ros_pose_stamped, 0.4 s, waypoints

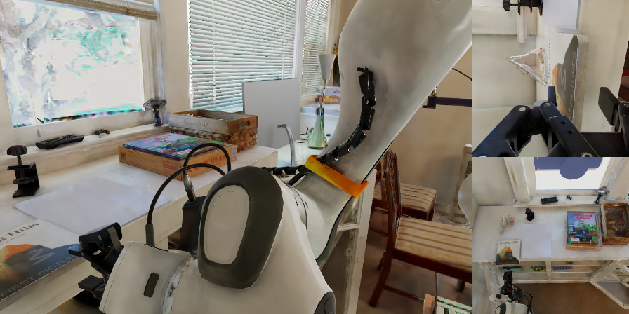R 537 372 28, 98 4 -20, -19 -2 -98, 49. Camera 146 558 303, 54 -79 -29, -82 -57 0
pose: {position: {x: 0.5371, y: 0.3720, z: 0.0276}, orientation: {x: -0.563, y: 0.530, z: -0.442, w: 0.455}}
gripper: {position: 0.0494}

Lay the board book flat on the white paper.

pose: {position: {x: 0.5387, y: 0.3919, z: 0.0203}, orientation: {x: -0.557, y: 0.511, z: -0.440, w: 0.485}}
gripper: {position: 0.0498}
